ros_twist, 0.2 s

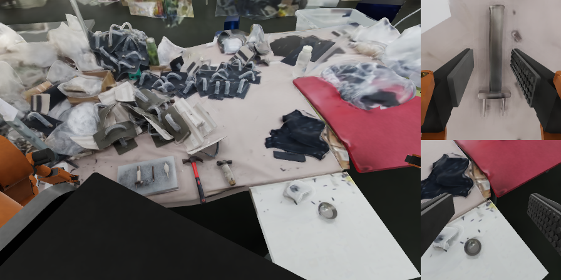R 620 -393 443, 74 1 -67, 2 -100 1, 72. L 178 871 24, 19 18 -97, 66 -75 -1, 40. Base. Head 27 50. Camera 51 26 942, 58 29 -77, 44 -90 -1

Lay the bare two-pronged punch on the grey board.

right_twist: {linear: {x: 0.000, y: 0.000, z: 0.000}, angular: {x: 0.00, y: 0.00, z: 0.00}}
right_gripper: {position: 0.072}
left_twist: {linear: {x: 0.003, y: -0.001, z: 0.001}, angular: {x: 0.00, y: 0.00, z: 0.00}}
left_gripper: {position: 0.000}
cmd_vel: {linear: {x: 0.000, y: 0.000}, angular: {z: 0.00}}
head: {pan: 0.00, tilt: 0.00}
